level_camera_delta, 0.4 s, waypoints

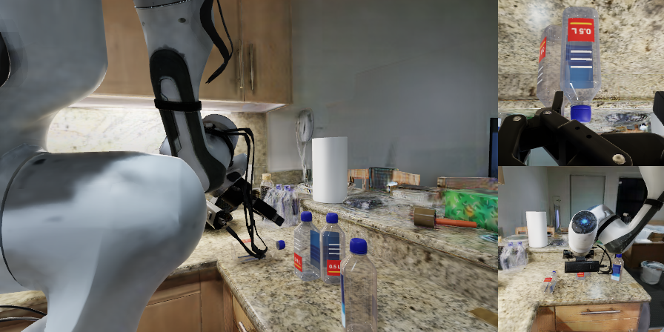R 61 189 678, 72 63 28, -37 1 93, 88. Camera 358, 0 6 100, 100 3 0

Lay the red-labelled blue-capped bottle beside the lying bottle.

R503492481501502497501
